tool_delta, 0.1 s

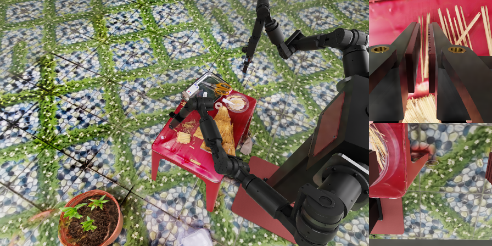R 392 1023 1047, 1 100 -2, 44 2 90, 86. L -65 1165 706, -30 93 23, 61 0 79, 7. Camera 1192, 1 85 53, 100 -1 0

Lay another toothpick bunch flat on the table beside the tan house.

R500500500 L507500487500500499495
